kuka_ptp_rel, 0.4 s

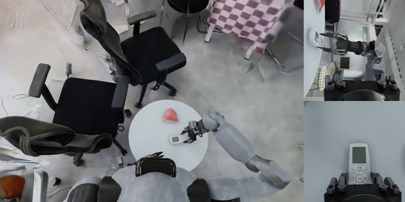R joints -37 35 -16 101 -6 -18 -73, 347 -184 20, -6 40 -91, 99 17 1, 51. L joints 89 -48 6 -108 -98 20 35, 220 -46 152, 42 -90 11, 5 15 99, 70. Camera -4 9 1279, 43 0 -90, 1 -100 0

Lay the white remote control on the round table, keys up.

R: PTP_REL {A1 0.99, A2 -0.57, A3 -1.80, A4 -0.13, A5 0.75, A6 0.46, A7 1.15}
R: GRIP(35.8)
L: PTP_REL {A1 0.03, A2 0.08, A3 -0.03, A4 0.00, A5 -0.10, A6 0.00, A7 0.00}
L: GRIP(70.4)
